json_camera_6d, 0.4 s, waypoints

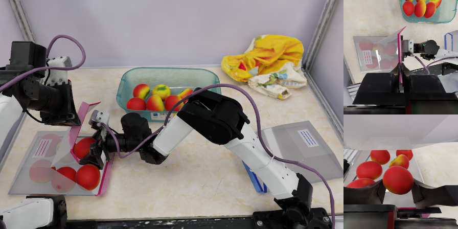R -268 116 902, -99 4 12, 6 -69 72, 68. L -247 15 745, 24 12 96, 97 -12 -22, 4. Camera 750, 0 -72 -69
{"right": {"position": [-0.268, 0.116, 0.902], "rotation": [-0.110, -0.724, -0.681, 0.059, -0.689, 0.722], "gripper": 0.068}, "left": {"position": [-0.247, 0.015, 0.745], "rotation": [-0.089, -0.985, 0.147, 0.967, -0.121, -0.222], "gripper": 0.004}}

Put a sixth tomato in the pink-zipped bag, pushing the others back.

{"right": {"position": [-0.267, 0.114, 0.901], "rotation": [-0.105, -0.724, -0.682, 0.056, -0.689, 0.722], "gripper": 0.028}, "left": {"position": [-0.247, 0.016, 0.745], "rotation": [-0.091, -0.985, 0.148, 0.968, -0.123, -0.221], "gripper": 0.000}}
